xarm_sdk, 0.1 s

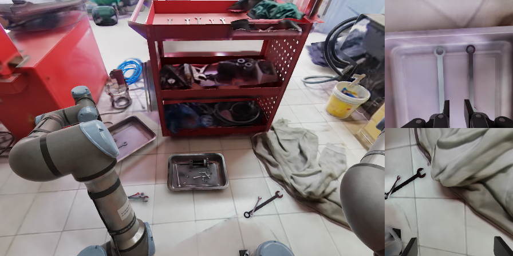R 223 -717 271, 0 38 -93, 0 -93 -38, 88. L 623 469 126, -1 2 -100, 77 64 0, 21. Camera -106 -15 959, 69 -3 -73, -3 -100 1
right.set_servo_cartesian([222.9, -717.3, 271.3, -157.7, 0.0, -0.2])
right.set_gripper_position(850)
left.set_servo_cartesian([623.3, 469.5, 126.3, 180.0, -1.2, 129.6])
left.set_gripper_position(201)

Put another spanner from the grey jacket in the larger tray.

right.set_servo_cartesian([223.0, -717.3, 271.2, -157.7, 0.0, -0.3])
left.set_servo_cartesian([573.0, 437.6, 168.7, 180.1, -0.1, 129.2])
left.set_gripper_position(195)
